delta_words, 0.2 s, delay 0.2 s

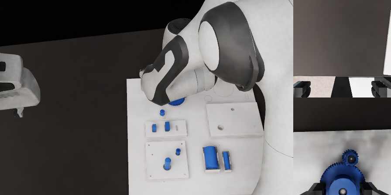R 84 936 643, 0 100 0, 100 0 3, 44. L -304 655 399, 0 100 -2, 99 0 16, 78. Camera 963, 0 83 56, 100 0 0

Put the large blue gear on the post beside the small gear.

R right 1 up 26 near 4 open 1
